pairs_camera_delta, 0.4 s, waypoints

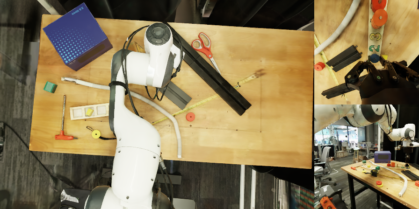R 5 -171 992, 0 7 100, -30 -95 6, 35. Camera 1023, 0 -7 -100

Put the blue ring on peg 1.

position x=+0 y=-1 z=+2 rotation rx=+0.3 ry=+0.0 rz=-0.1 grip=-35
